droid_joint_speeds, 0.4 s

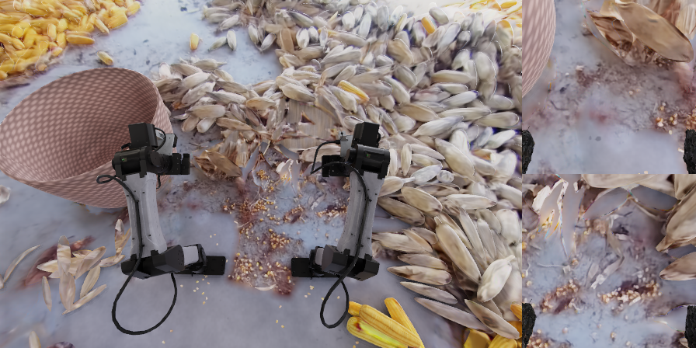R joints -13 77 100 -85 -6 -13, 273 -274 308, 46 0 -89, 1 -100 1, 94. L joints 13 76 100 -83 5 10, 274 282 318, 51 3 -86, 3 -100 -1, 94. Camera -130 -38 954, 50 3 -86, 2 -100 -2

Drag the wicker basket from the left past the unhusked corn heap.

[0.00, 0.00, 0.00, 0.00, 0.00, 0.00, 0.00, 0.37, 0.25, 0.48, -0.05, 0.53, 0.54, 0.11]
